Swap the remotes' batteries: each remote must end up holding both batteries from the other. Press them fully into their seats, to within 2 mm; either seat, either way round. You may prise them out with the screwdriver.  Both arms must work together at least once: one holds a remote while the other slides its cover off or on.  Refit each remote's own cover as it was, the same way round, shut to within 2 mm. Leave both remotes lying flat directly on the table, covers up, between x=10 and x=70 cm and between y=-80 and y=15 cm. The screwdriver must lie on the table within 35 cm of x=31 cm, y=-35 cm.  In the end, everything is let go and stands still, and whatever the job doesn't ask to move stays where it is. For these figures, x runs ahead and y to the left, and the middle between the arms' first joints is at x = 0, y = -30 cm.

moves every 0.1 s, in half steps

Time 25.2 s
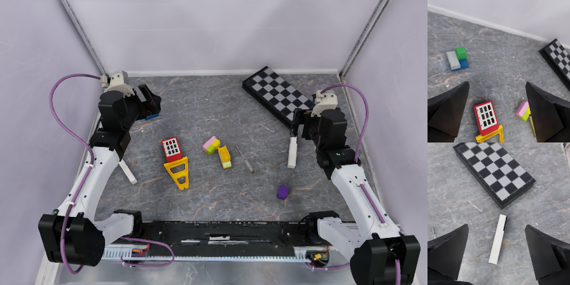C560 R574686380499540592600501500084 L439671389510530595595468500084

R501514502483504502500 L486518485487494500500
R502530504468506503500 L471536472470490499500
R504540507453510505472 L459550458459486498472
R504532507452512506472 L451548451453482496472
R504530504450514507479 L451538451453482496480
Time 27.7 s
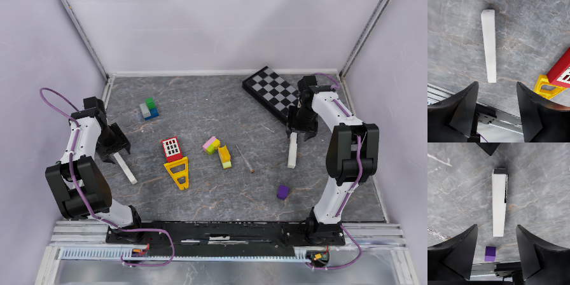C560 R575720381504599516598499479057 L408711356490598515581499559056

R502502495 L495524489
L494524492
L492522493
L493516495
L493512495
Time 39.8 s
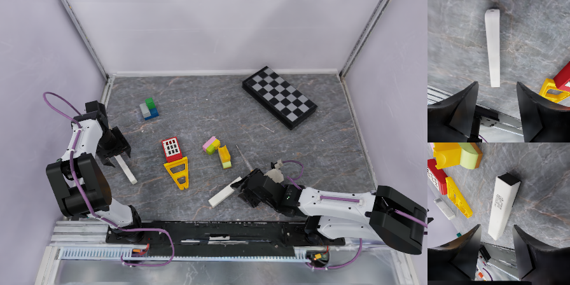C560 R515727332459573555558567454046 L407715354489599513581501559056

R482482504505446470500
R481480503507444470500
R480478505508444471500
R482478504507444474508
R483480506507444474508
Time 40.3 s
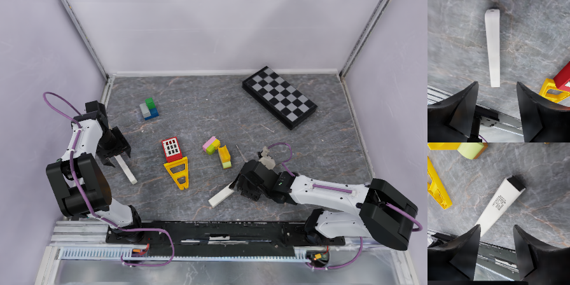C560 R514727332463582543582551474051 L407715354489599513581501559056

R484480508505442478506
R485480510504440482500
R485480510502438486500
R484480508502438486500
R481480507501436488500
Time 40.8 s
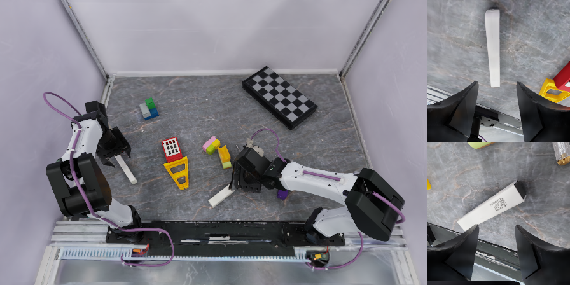C560 R515727333465589530593536501053 L407715354489599513581501559056

R479478508501436488500
R483480511501438488500
R483480511501438488500
R485482510500436496500
R487482509498436501500
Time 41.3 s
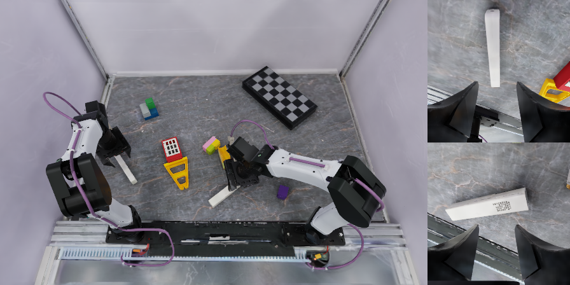C560 R514727334469593517592525530053 L407715354489599513581501559056

R488482508499452507500
R486482507500468509500
R481480507502482513500
R479478511503490514500
R476478514504494513500
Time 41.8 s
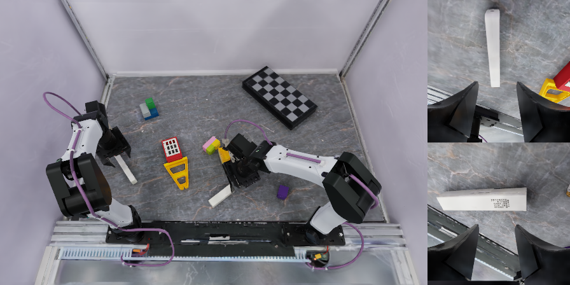C560 R516727333469595509586524545053 L407715354489599513581501559056

R474478515504494513500
R477480516504496513500
R482486513503498510500
R488492508502500508500
R492496506
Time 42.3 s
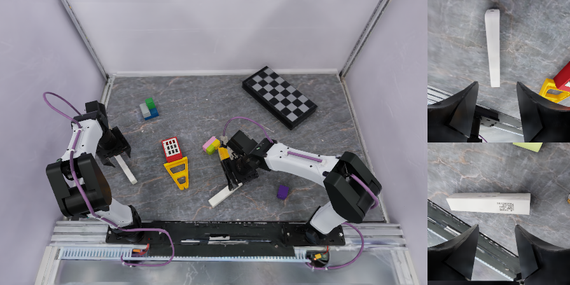C560 R513725334464593508583528547053 L407715354489599513581501559056

R493496504
R496498502
hold
hold
hold
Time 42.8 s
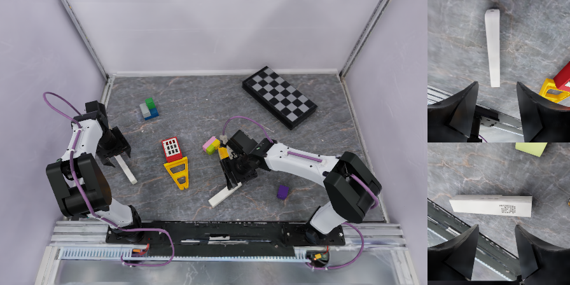C560 R512725335463592509583529548053 L407715354489599513581501559056

R503500501499484498500
R503500501496468497500
R503502501496454496500
R506506499492444493500
R513512489489440492500
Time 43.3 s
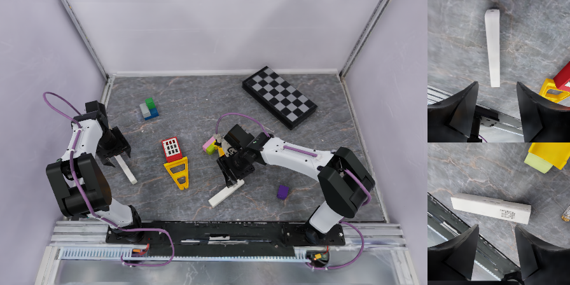C560 R510724338461592503572529563053 L407715354489599513581501559056

R515510486489438492500
R517508485488438499500
R518506482489438505500
R518506482487438511500
R518506482487438513500
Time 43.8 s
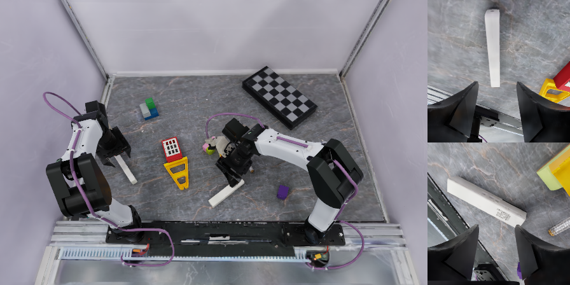C560 R511724338460591487546532582053 L407715354489599513581501559056

R513504482487438515500
R513504480487438518500
R514502479487440520500
R513502478487442524500
R513500478490444530500
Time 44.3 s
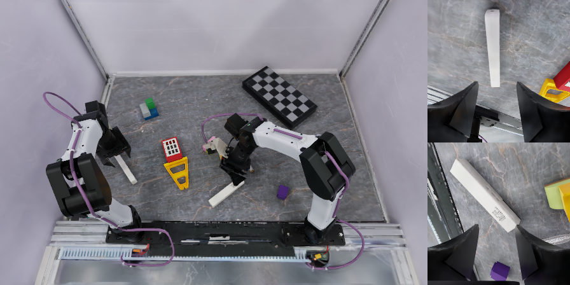C560 R512724340455585472513537592053 L407715354489599513581501559056

R512498479490448534500
R512496479492450538500
R509496478491450540500
R509498478491452540500
R508498476489452541500
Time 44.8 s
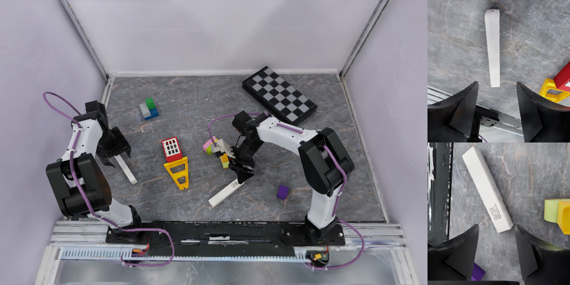C560 R514724341447575460479534592053 L407715354489599513581501559056

R508496476494458546500
R508494476497462548500
R510494475499468552500
R512500470498470555500
R513504464497472553500
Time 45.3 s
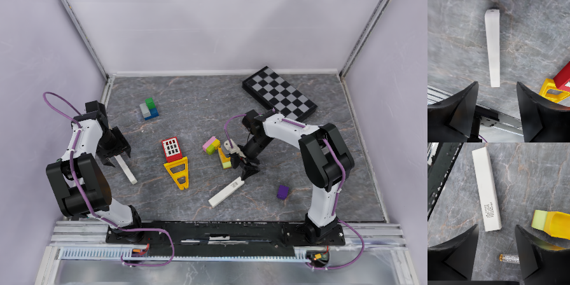C560 R514723343438564455455518587053 L407715354489599513581501559056

R513504462495474554500
R508510462492480542500
R505512460488484530500
R505514460486490521500
R505514460484492517500
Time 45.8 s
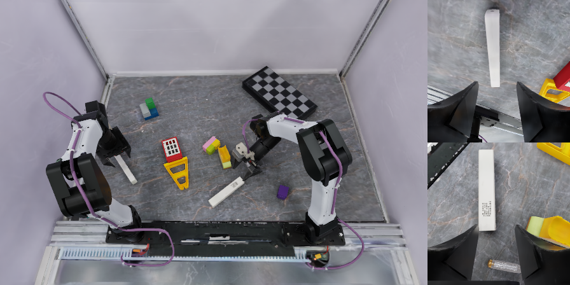C560 R515726343430551450441498581053 L407715354489599513581501559056

R507516461482496513500
R508514462480498510500
R508508462480500505500
R506502463479500504500
R507500465479502502500
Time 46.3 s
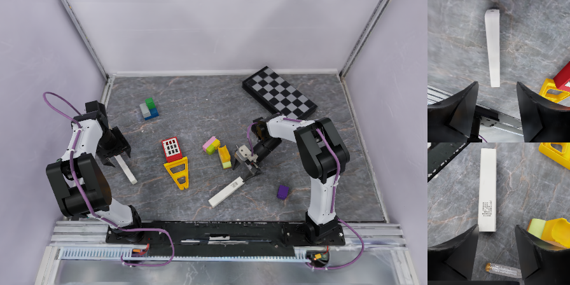C560 R515727343429548449439494579053 L407715354489599513581501559056

R507502465478502500500
R509502464477504498500
R508502467479502497500
R507498474483502497500
R503496487490502498500
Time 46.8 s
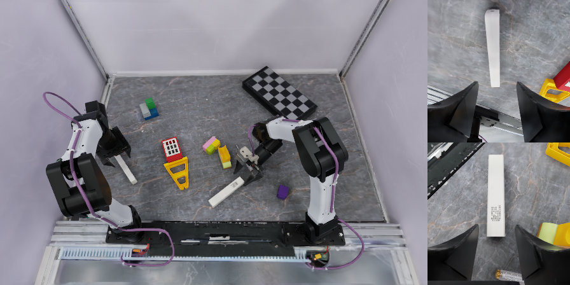C560 R516728339428543445440501580053 L407715354489599513581501559056

R502496495
hold
hold
hold
hold
R498518501502504499500 L496526496
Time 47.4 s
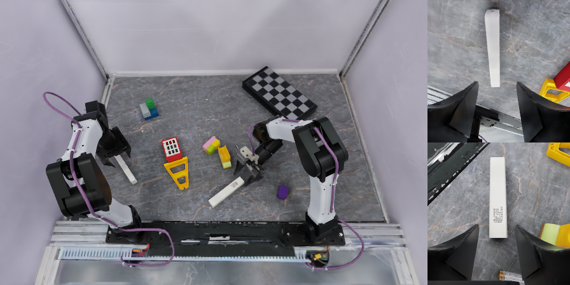C560 R516727338428542445440503580053 L407715355489599513581501559056

R494532501502508499500 L493548495
R492534502503508501500 L492554493
R487530511505506502500 L495564485496498500500
R485526514509504504500 L496558487
R486526512506502504500 L496552488
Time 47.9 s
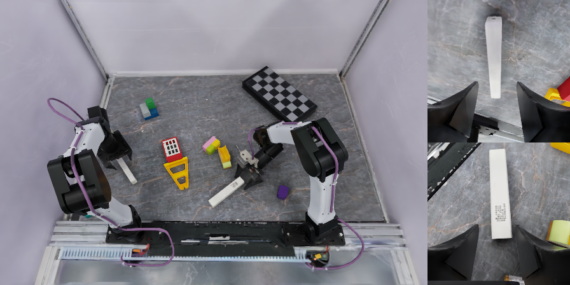C560 R516732337427543447443504582054 L406722355489598513580501560056

R488522508 L497542490
R488516508 L499538489
R488508508 L498534487
R490504507 L501536484
R492504506 L500536482
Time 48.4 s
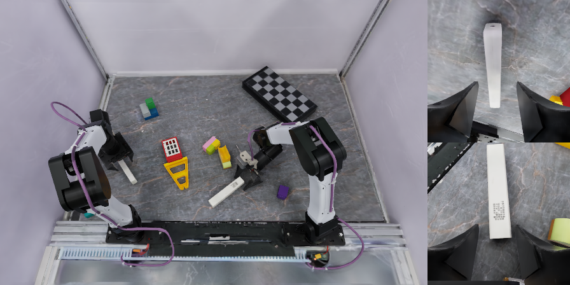C560 R516734338426543448444504583054 L406726356488598515580501560056

R491504504 L500536482
R493504504 L501532484
R495502503 L503526483
R496502500 L502520481
L502518481
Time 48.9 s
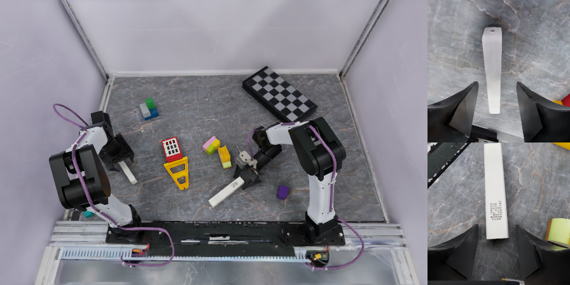C560 R515735338426543449444502583054 L406729356488598515580500560056

L503516479495502498500
L503518479495502498500
L504514480495502498500
R500500500500500500464 L502506490
R500498500500500500464
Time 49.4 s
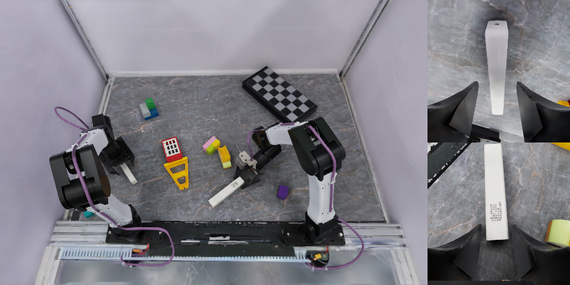C560 R515735338426543448444502583045 L406731353489599513580501560056

R500500500500500500474
R500498500500500500490
R500500500500500500490
R500500500500500500490
R500502500 L500500500500498500460
L500500500500498500460
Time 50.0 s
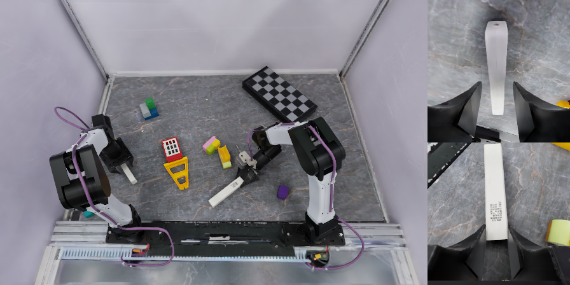C560 R515735338426543448444502583029 L406731353489599513581501559033

L500500500500498500465
L500500500500498500491
L500500500500498500491
L500500500500500500491
R499500507502512499490 L500470500
R499498512502522499490 L500440500
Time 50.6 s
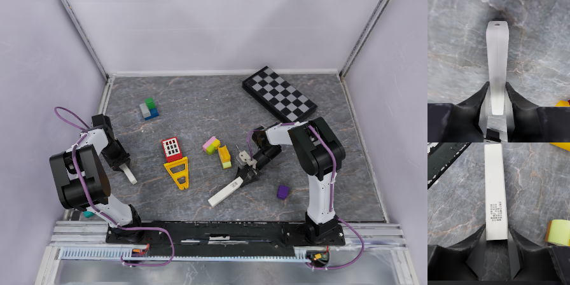C560 R514735338424542450446503584029 L406730353489599512581502559020

R499496516502532499490 L500440500
R503494523504538496490 L498446505
R502494530504540496490 L497460508
R500492536507542496490 L498474505
R497494544507544496490 L516466501501514497490
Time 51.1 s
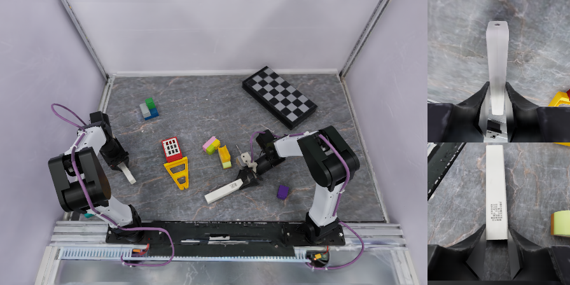C560 R514735337416541463462506592029 L407726352490599510581502559020

R498496550510546497490 L530458498501530493490
R498498555510548497490 L546452493499544489490
R499502556511550495490 L557450489497554486490
R500504558513550494490 L564454484496558482490
R501508560513552491490 L566458480494558483490
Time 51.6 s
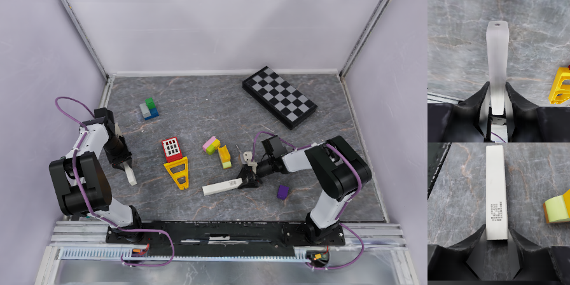C560 R514734339410539481483508598029 L413721350497600509592499539020

R504508556513542491490 L567466478493558481490
R504508552515532490490 L567472478493558481490
R508508547513524489490 L567478478495558480490
R508508538513520489490 L567482478495558480490
R511508530511516490490 L569484477496558479490
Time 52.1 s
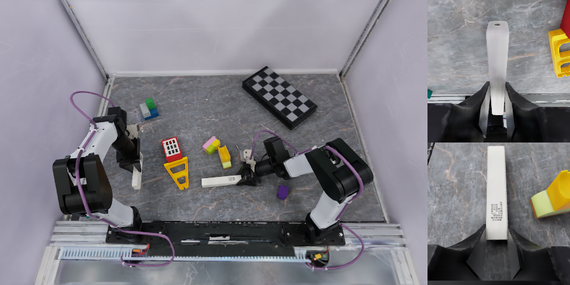C560 R513735343409540492494507600029 L423719346508600502599492508020

R510508529511514490490 L569486477495558480490
R510508524509512491490 L570486474494558479490
R510508520507510492490 L570488470494558479490
R509508513505508493490 L570488470491556478490
R508506507504506494490 L571490467491556478490
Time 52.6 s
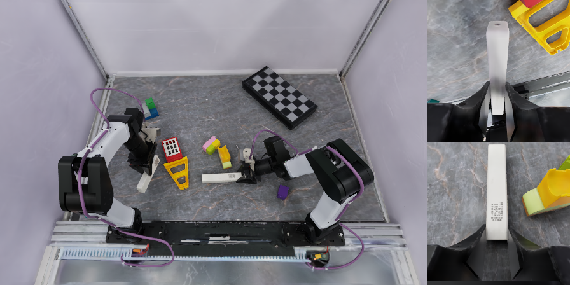C560 R513735346409542497498502600029 L433718343516599495595483475020

R505506502 L570490465488556477490
R504506500 L572492464486556476490
R503506496 L572494464486556476490
R503506496 L572492464484556477490
R502506495 L572490466486554476490
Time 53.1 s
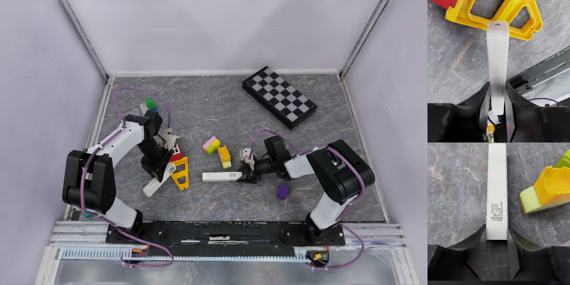C560 R514735347410543499499501600029 L443718339521597484582474449020

R503506496 L572488466485554474490
R502506495 L572490464485552474490
R503506496 L572490462482552473490
R502504495 L573488459480552474490
R503504496 L573488459480554474490
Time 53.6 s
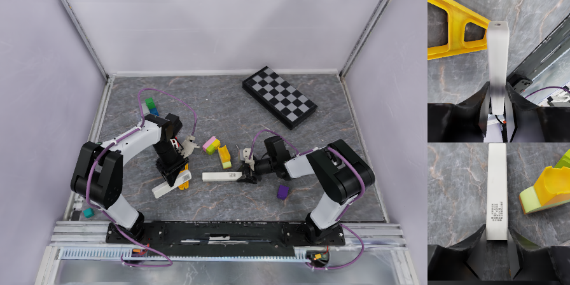C560 R514735347410543499500501600029 L456719335524592470555462426020

R502504495 L573492457480554474490
R502504495 L572494455480552474490
R501504497 L573502453478552473490
R501504497 L573510453476550474490
R501504497 L573516453476550474490
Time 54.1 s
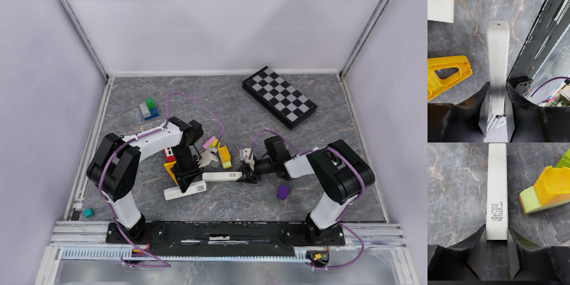C560 R514735347410543499500501600029 L468722330521587456524451416020

R501504497 L571518454476550474490
R501504497 L555526466473536478490
L538532479471520481490
L521522485473508487490
L516508487481502489490
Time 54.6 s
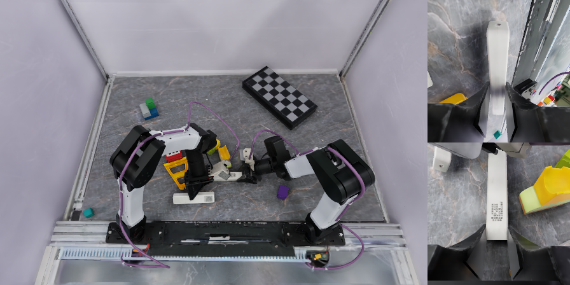C560 R514735347410543499500501600029 L475729326516580442506441420020

L515498490487500488490
L518498491490500489490
L515504490491500491490
L513508491489500492490
L512506487490498494490
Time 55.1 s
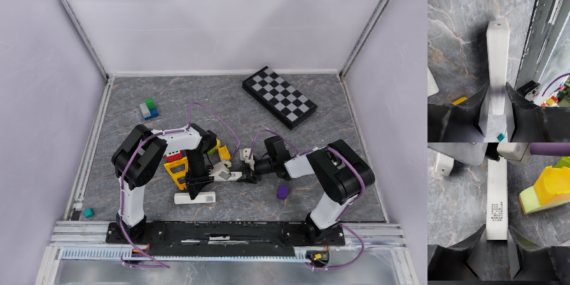C560 R514735347410543499500501600029 L475731327518579442504440420020

L511502486488498495490
L508498485488498495490
L508496485488498495490
L505496484489498496490
L505496484489498496490
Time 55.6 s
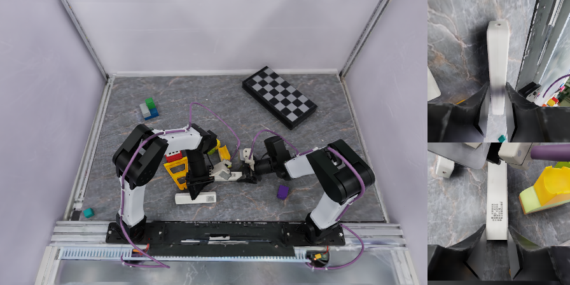C560 R514735347410543499500501600029 L476732327519579441503440420020

L504496485489498496524
L503498487490500498524
L499496489493500499521
L496496493
L496496496
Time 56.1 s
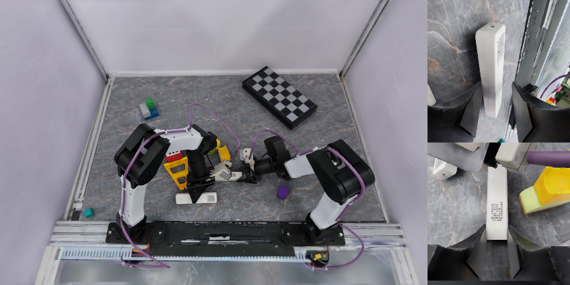C560 R514735347410543499500501600029 L477732325521576438502437423043

L496496497
hold
hold
hold
L496486513
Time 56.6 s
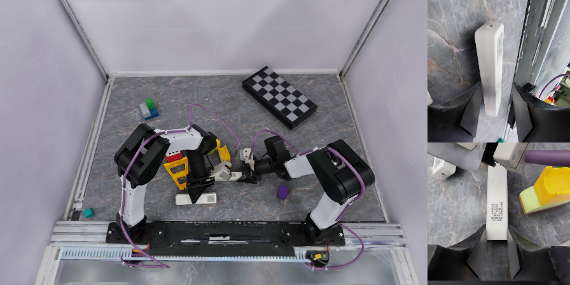C560 R514735347410543499500501600029 L477731325520575437502436423043

L492472524
L491460536
L491454545
L492466533
L491480518504504503500
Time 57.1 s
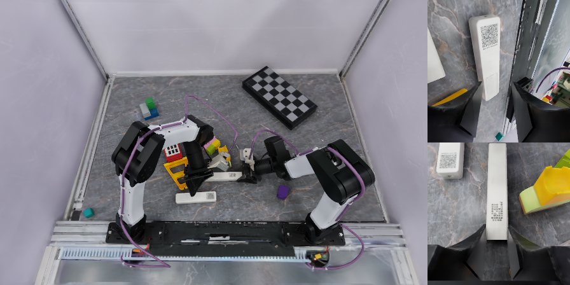C560 R514735347410543499500501600029 L476726330523575437503435424043

L493478508504506504500
L495470507504506504500
L498464510506506504500
L497468513507504501500
L497476513509504500500
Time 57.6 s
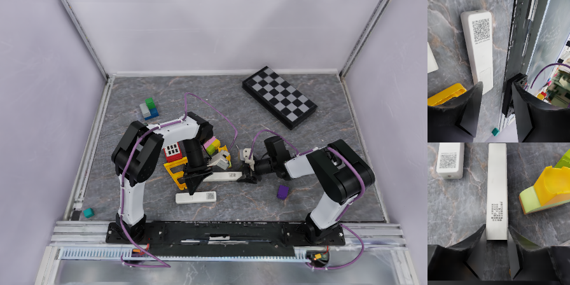C560 R514735347410543499500501600029 L475722330522573435504433426043

L496484511509504500500
L500486513511504499500
L501488515513504498500
L504488522515494504500
L506492526517482507500
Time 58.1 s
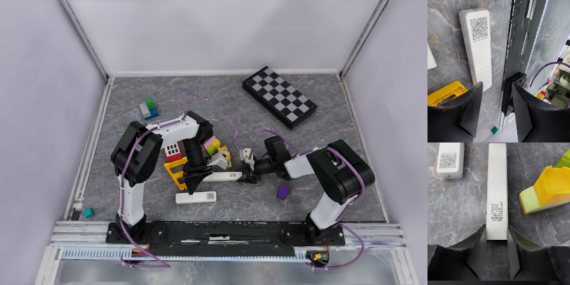C560 R514735347410543499500501600029 L475720330521574436505434425043

L507496528514474511500
L510504529513468513495
L508510530513464516495
L510512529513464516500
L507510523511472513500
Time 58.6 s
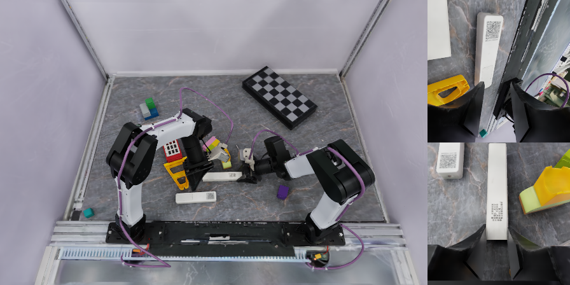C560 R514735347410543499499501600029 L476719333526578444521438424039

L504510516509482509500
L501510511507488505500
L499510507506492504500
L497510508506494504500
L496510506506496504500
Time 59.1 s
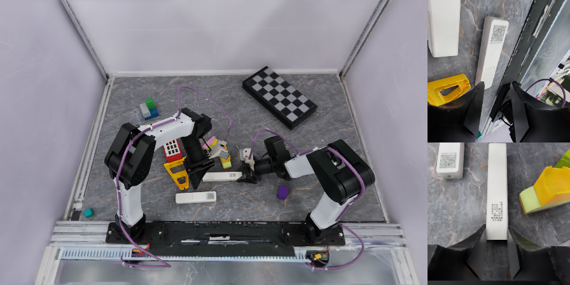C560 R514735347410543499499501600029 L477719334528580447527441424039

L496510504
L496508502
L498504501
hold
hold
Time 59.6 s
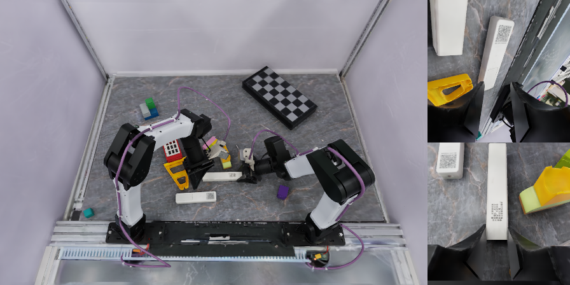C560 R514735347410543499499501600029 L476720335527582449529442423039

hold
hold
L504500507500486504500
L507502514503470510500
L509502522505456511500
L511504526506448513500
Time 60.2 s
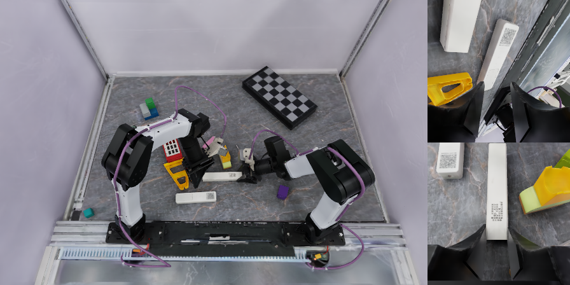C560 R514735347410543499499501600029 L477720336529583452538444426039

L514504529506446513500
L516506532506444513500
L518508531505442511500
L516508532504442509500
L517506534506440508500
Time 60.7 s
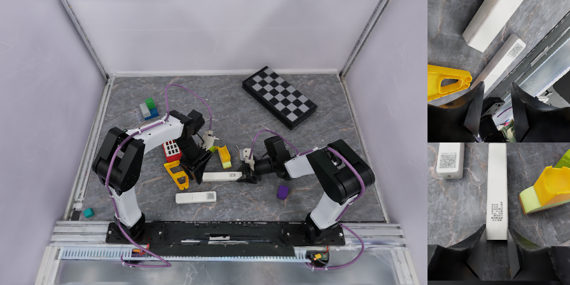C560 R514735347410543499499501600029 L478721339537587467566450443039

L519506538505440506500
L519506538504440504500
L519506538503440501500
L519508538502440499500
L519506538504440498500
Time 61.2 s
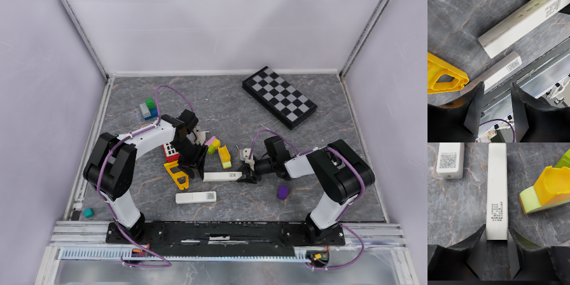C560 R514735347410543499499501600029 L479721341543588481583453470039

L520506539505440497500
L521504541504440496500
L520508539504452496500
L518514536504466496500
L515518530504476496500
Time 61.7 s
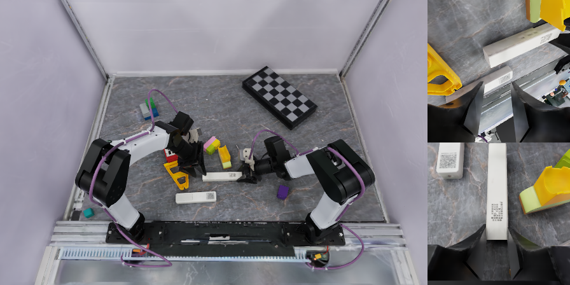C560 R514735347410543499499501600029 L481723344547588494588453495039

L512522525505482497500
L511522521505484497500
L511518521505488497500
L510512520505492497500
L509508518505496497500
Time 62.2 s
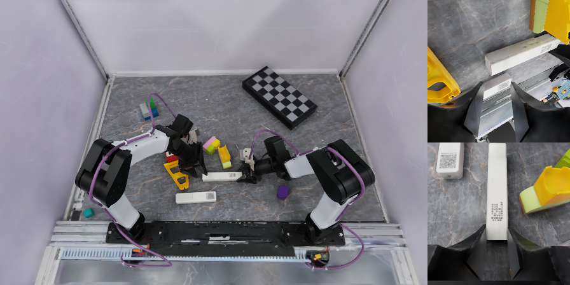C560 R514735347410543499499501600029 L481725345548588498588452501039

L508506516505498497500
L504506513
L504506513
L505506511
L504506509
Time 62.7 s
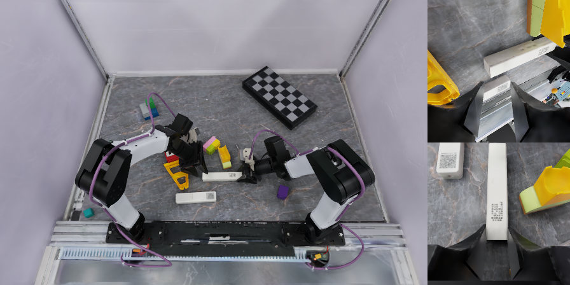C560 R514735347410543499499501600029 L482725346549587500587451501039

L504506507
L502508504
L500508500
L499508498
L498506496
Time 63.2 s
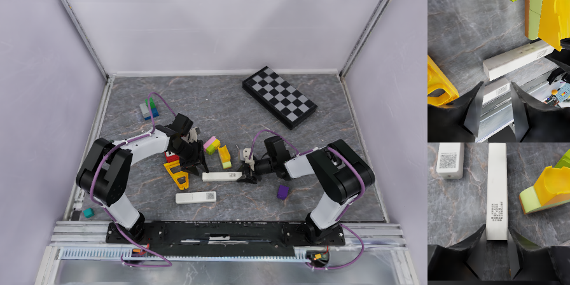C560 R514735347410543499499501600029 L482726347549587501587451500039

L498504496
hold
hold
R502502499497500499514 L504522496
L511540495500498500500
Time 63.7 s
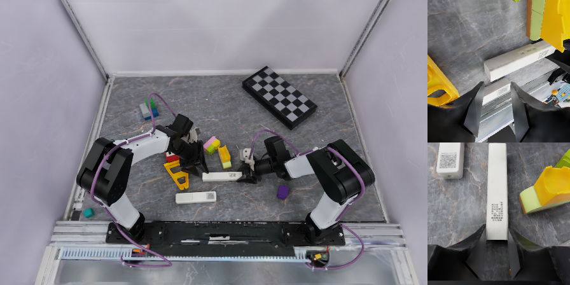C560 R514735346410543499499501600035 L482727347549587500587451501039

R502502499497500499496 L511540495
R500502500499500498488 L512534501
R500502500499500498490 L517522507
L518510509505500497500
L513506504
